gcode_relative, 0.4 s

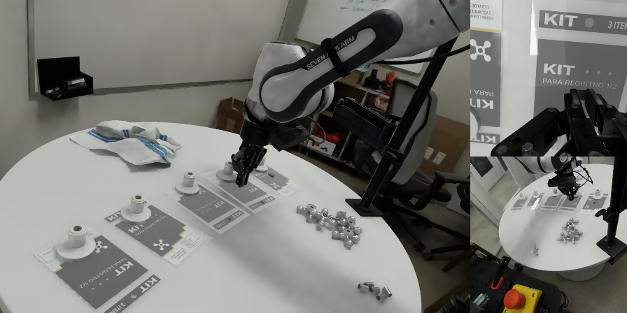R 689 -190 23, 0 0 -100, 5 100 0, 14. Camera 380 460 403, 43 -81 -41, -80 -55 25

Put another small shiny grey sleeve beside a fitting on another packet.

G91 G1 X0.3 Y0.2 Z0.6 A0.0 B0.0 C0.0 S0.0
